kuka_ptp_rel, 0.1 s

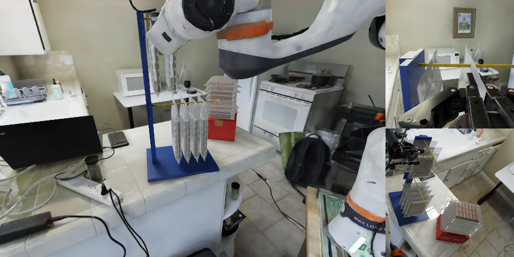R joints -1 0 37 -99 -92 100 -81, 636 145 519, 71 -71 1, -71 -71 -1, 5. Camera 264 652 466, 46 -78 -42, -86 -51 0

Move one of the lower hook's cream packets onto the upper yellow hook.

PTP_REL {A1 0.28, A2 0.68, A3 0.11, A4 0.67, A5 -0.37, A6 -0.42, A7 -0.13}
GRIP(0.0)
